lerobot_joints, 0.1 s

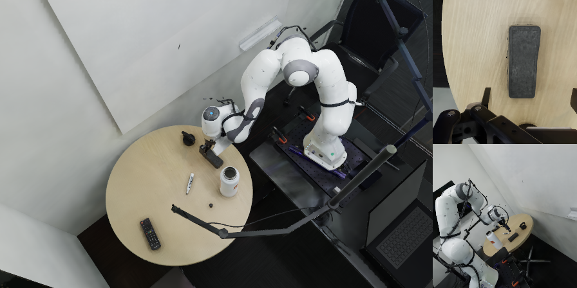R joints 28 31 20 -127 -28 155 67, 340 414 117, 2 -1 -100, -5 100 -1, 87. Camera -226 870 1582, 35 -30 -89, -65 -76 0
{"j1.pos": 28.2, "j2.pos": 31.4, "j3.pos": 20.0, "j4.pos": -127.4, "j5.pos": -27.6, "j6.pos": 155.3, "j7.pos": 67.3, "grip.pos": 100}

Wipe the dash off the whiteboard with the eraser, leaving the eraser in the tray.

{"j1.pos": 26.6, "j2.pos": 32.3, "j3.pos": 21.9, "j4.pos": -126.3, "j5.pos": -25.5, "j6.pos": 154.0, "j7.pos": 64.6, "grip.pos": 100}
